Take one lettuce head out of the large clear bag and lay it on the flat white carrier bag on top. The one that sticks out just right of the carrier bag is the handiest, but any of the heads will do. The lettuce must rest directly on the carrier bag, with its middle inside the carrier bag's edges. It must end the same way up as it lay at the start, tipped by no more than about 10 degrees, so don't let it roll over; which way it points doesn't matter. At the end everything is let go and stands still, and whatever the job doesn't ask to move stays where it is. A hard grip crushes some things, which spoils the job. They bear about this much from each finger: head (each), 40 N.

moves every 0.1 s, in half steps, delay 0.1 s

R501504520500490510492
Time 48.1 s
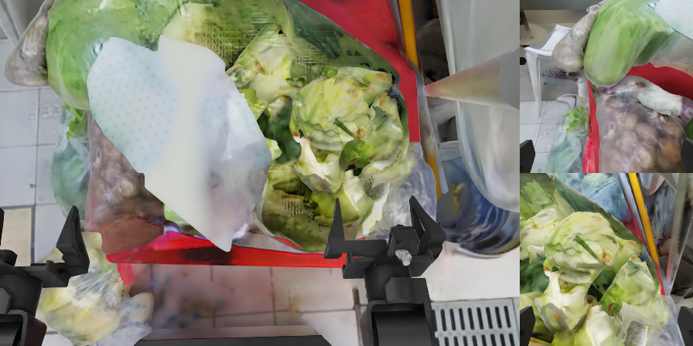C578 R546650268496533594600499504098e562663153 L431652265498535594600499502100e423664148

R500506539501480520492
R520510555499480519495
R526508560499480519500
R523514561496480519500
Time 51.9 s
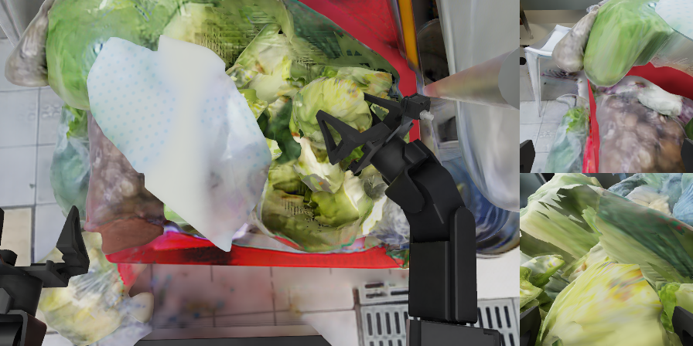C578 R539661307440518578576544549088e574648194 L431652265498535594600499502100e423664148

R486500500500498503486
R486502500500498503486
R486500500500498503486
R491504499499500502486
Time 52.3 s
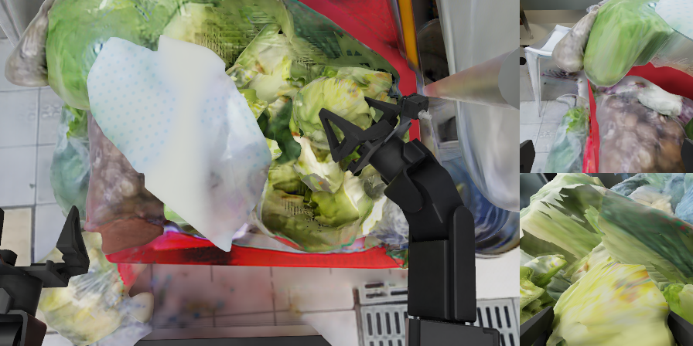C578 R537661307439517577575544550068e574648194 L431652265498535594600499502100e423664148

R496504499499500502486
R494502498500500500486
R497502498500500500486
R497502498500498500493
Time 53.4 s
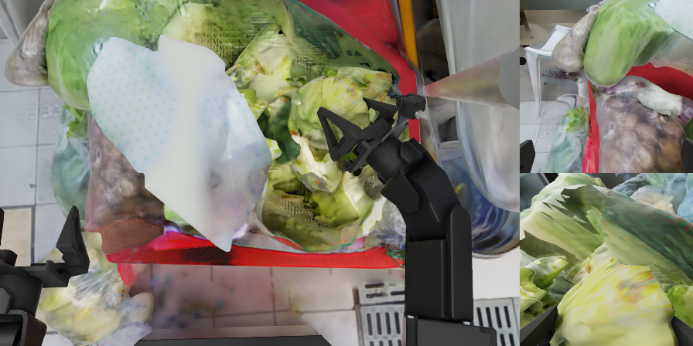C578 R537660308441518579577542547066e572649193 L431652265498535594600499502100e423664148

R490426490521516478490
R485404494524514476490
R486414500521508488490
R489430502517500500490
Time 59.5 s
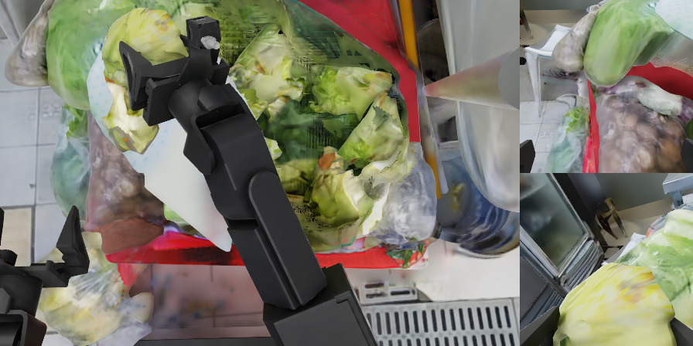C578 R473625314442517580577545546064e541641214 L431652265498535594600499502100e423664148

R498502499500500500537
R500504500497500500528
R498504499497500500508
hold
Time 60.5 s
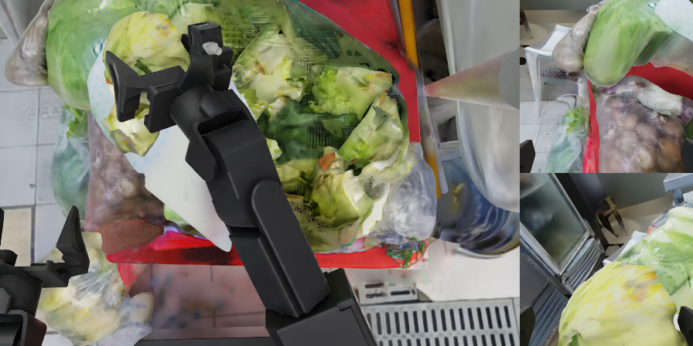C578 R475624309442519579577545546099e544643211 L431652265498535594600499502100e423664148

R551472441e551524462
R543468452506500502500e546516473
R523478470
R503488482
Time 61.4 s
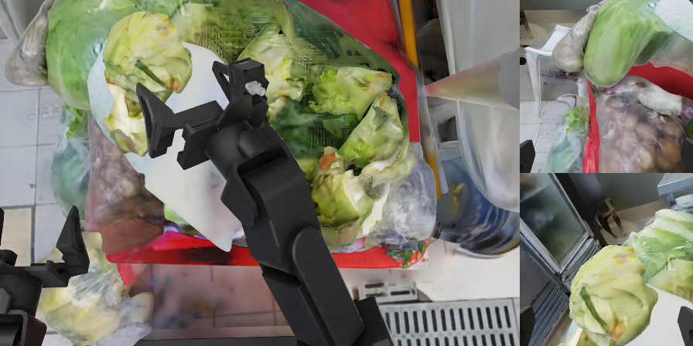C578 R484619300442517580577544546099e551648205 L431652265498535594600499502100e423664148

hold
hold
hold
hold
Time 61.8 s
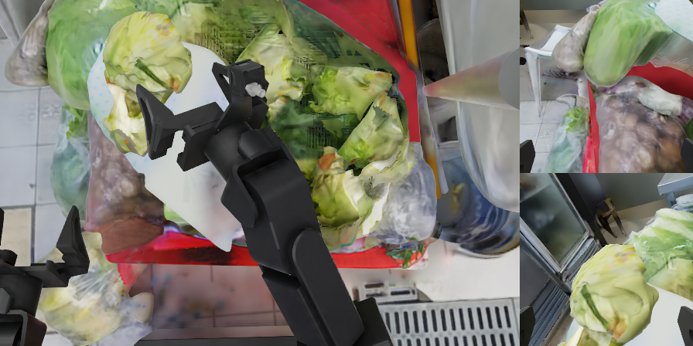C578 R484620300442517580577544546099e551648205 L431652265498535594600499502100e423664148

hold
hold
hold
hold
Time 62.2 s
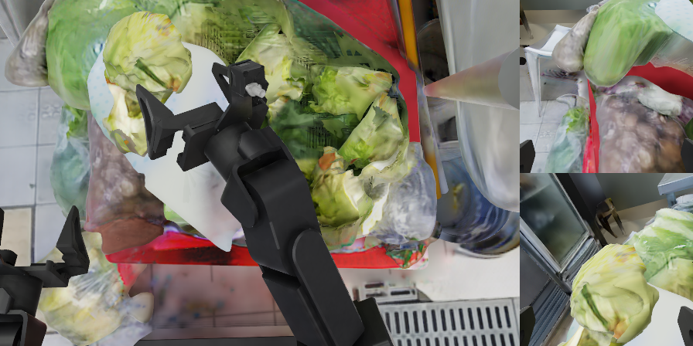C578 R484620300442517580577544546099e551648205 L431652265498535594600499502100e423664148

hold
hold
hold
hold
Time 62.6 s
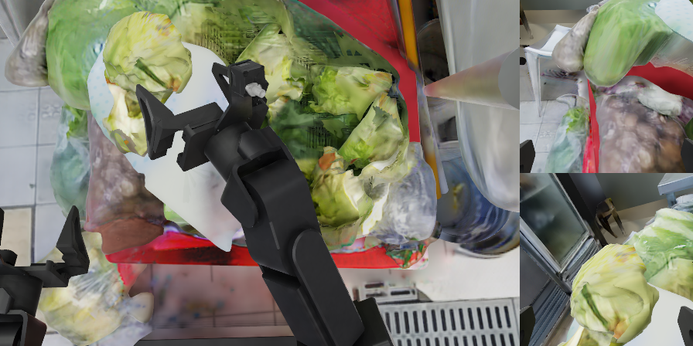C578 R484620300442517580577544546099e551648205 L431652265498535594600499502100e423664148

done
